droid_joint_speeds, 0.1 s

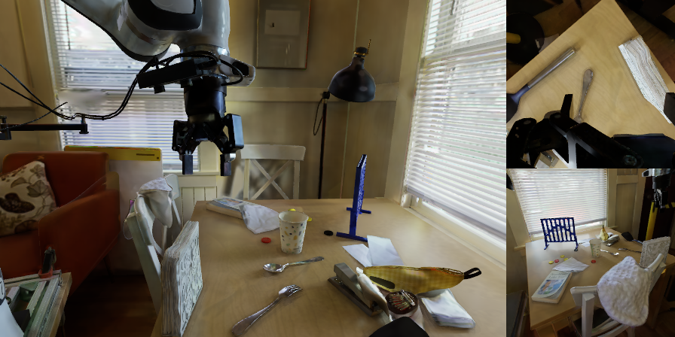R joints 5 -25 -2 -143 -14 113 -23, 386 -25 309, -6 -20 -98, -55 82 -13, 88. Camera 266 -515 440, 39 89 -23, 92 -40 2

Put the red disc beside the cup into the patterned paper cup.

[0.07, 0.21, 0.05, 0.11, 0.01, 0.06, -0.02, 0.00]
